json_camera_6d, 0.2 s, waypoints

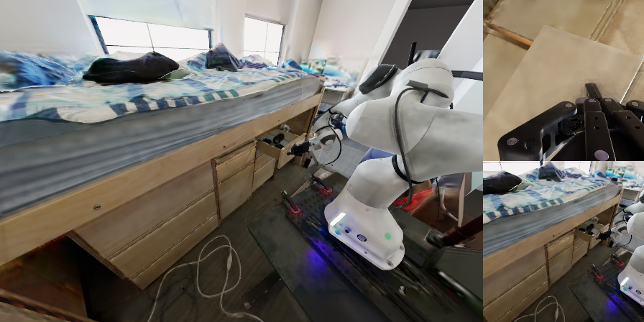R 349 -53 1128, -80 35 49, -59 -57 -57, 0. Camera 111, 4 -81 -59
{"arm": {"position": [0.349, -0.053, 1.128], "rotation": [-0.079, 0.748, -0.659, -0.594, -0.566, -0.571], "gripper": 0.000}}

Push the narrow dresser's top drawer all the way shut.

{"arm": {"position": [0.313, -0.081, 1.154], "rotation": [-0.208, 0.718, -0.664, -0.525, -0.655, -0.544], "gripper": 0.000}}
